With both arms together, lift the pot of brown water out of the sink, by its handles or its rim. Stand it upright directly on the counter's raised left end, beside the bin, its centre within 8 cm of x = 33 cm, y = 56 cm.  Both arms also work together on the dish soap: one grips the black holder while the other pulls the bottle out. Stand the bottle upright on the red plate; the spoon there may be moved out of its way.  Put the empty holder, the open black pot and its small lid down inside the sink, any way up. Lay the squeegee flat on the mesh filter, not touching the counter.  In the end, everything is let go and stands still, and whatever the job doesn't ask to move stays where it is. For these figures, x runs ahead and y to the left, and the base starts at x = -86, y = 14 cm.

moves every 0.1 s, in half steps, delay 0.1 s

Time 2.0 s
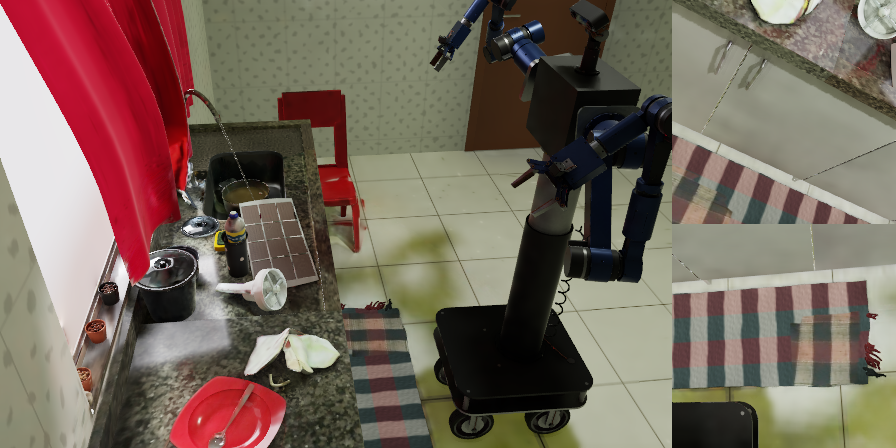C534 R593686784445583490499511599076 L601674534423564494462462585076 E500537

B515489494
B515489494
B516489494
B516488495
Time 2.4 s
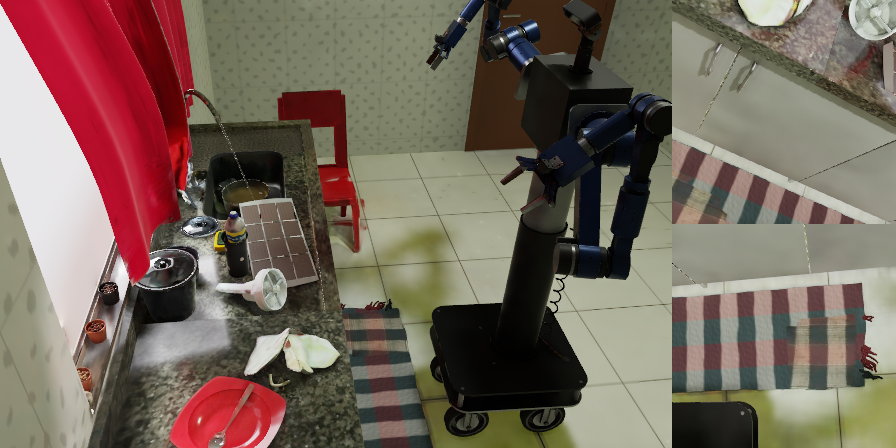C534 R590686788445583491500511599076 L595674538423564495463462585076 E500537

B516488495
B515488495
B515488495
B515488495
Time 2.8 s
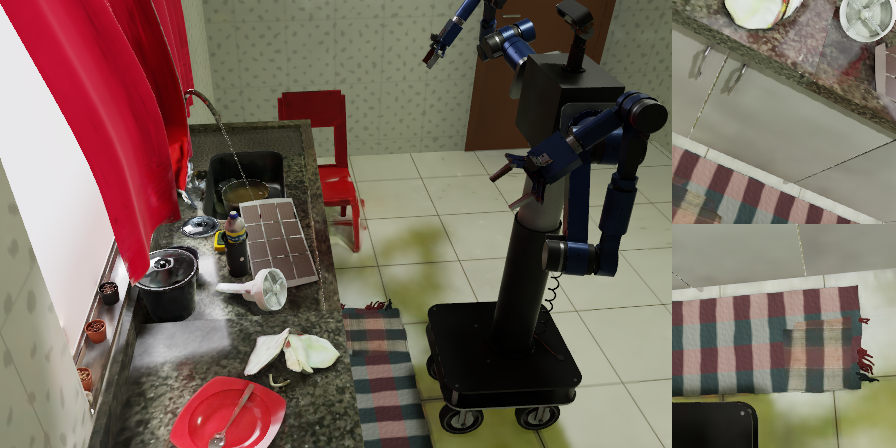C534 R587686791445583491500511599076 L590674542423564496464462585076 E500537

B515488495
B516488494
B516489495
B516489495
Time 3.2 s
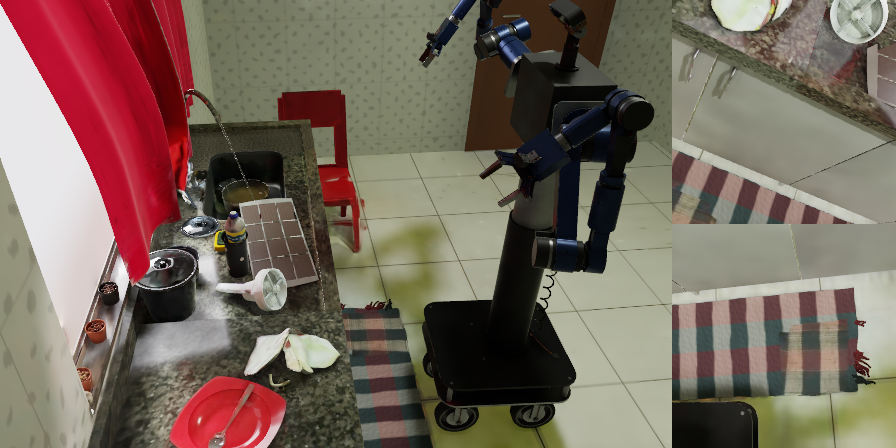C534 R584686795445583492501511599076 L585674545423564496465462586076 E500537

B516489495
B516489494
B516489494
B516490494
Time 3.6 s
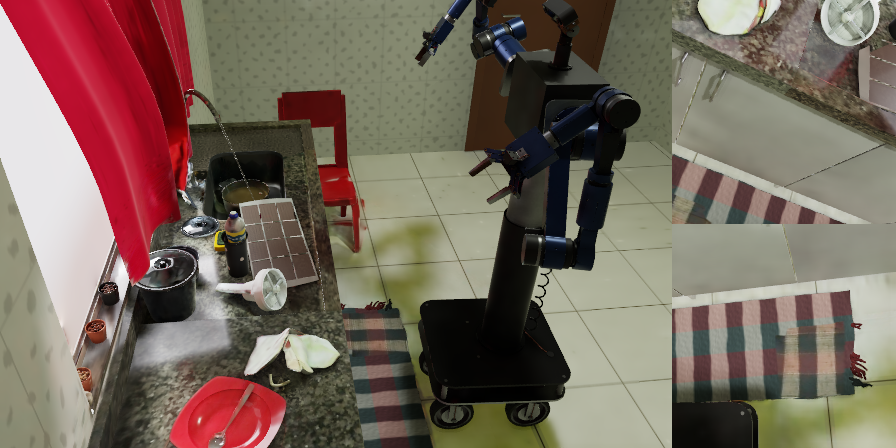C534 R581686798445583492502511599076 L579674549423564497466462586076 E500537

B516490495
B516490495
B516490495
B516489495
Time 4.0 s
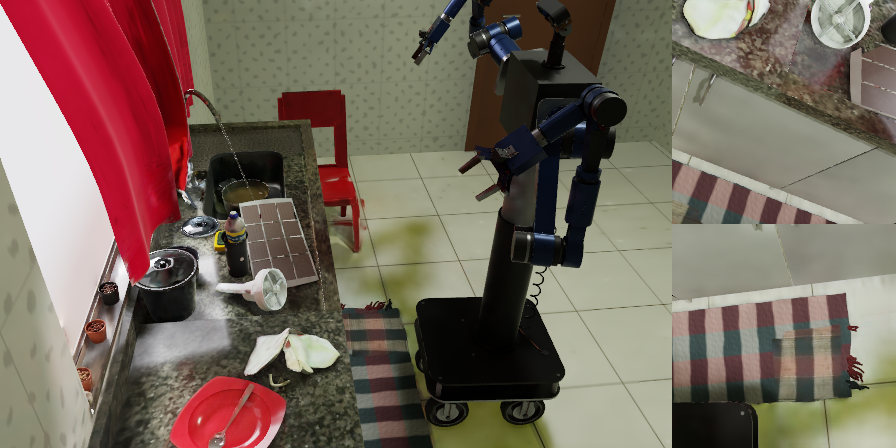C534 R577686802445583493503511599076 L574674552423564498466462586076 E500537

B516489495
B516489495
B516489495
B516490495
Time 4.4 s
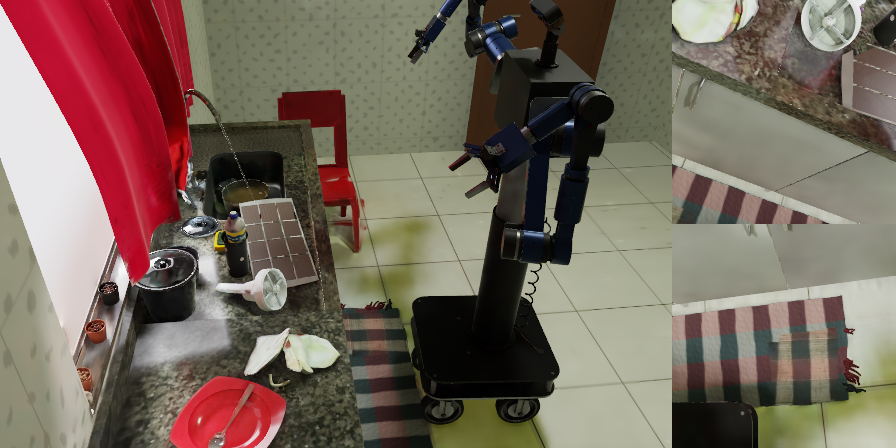C534 R574686805444583493504511599076 L568674555423564498467462587076 E500537

B516490494
B516490494
B516489495
B516489495
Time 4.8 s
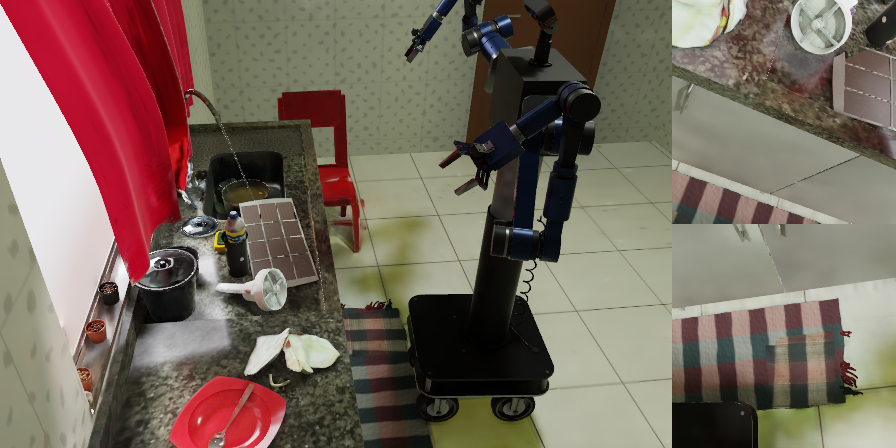C534 R571686808444583494505511599076 L563674559423564499468462587076 E500537

B517489495
B517489495
B517490494
B516490494
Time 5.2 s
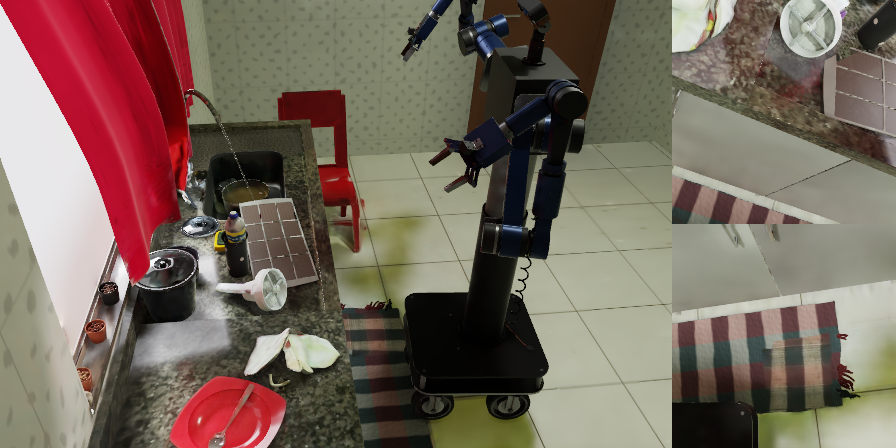C534 R568686812444583494506511599076 L557674562423564500469462587076 E500537

B516490495
B516489495
B516489495
B516489495
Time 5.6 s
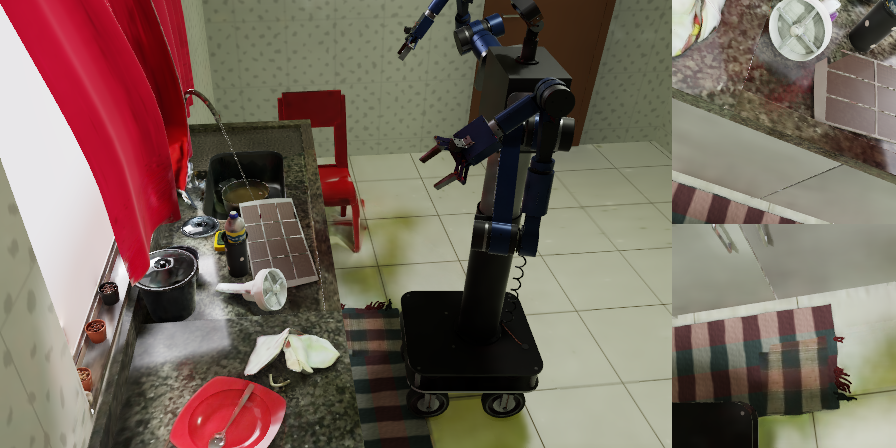C534 R565686815444583495507511599076 L552674566423564500469462587076 E500537

B516489494
B516490495
B516490495
B516490495
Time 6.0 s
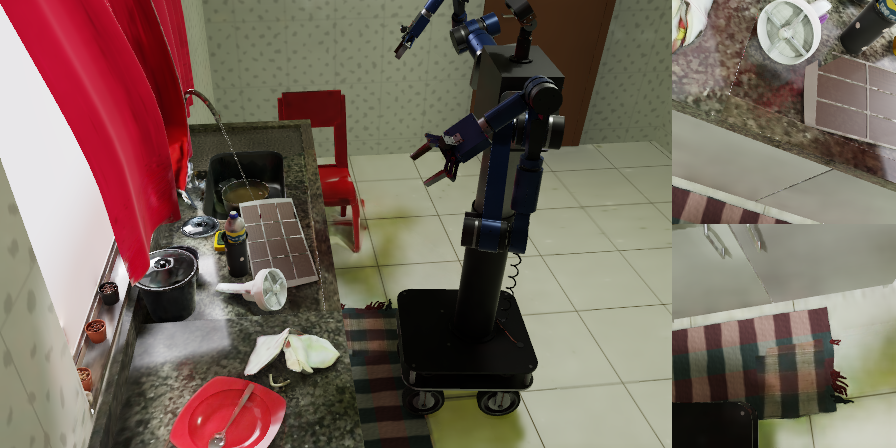C534 R562686819444583495508511599076 L547674569423564501470462588076 E500537

B516489495
B516489494
B517489494
B517490495
